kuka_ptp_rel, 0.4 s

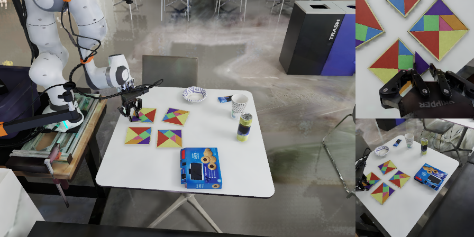R joints 5 7 -4 -162 -87 169 -48, 331 44 27, 19 -18 -97, -70 -72 0, 41. Camera 650 -979 920, -6 76 -65, 100 8 0

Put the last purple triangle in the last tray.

PTP_REL {A1 1.70, A2 0.60, A3 0.21, A4 0.49, A5 -4.76, A6 -1.71, A7 6.51}
GRIP(37.8)
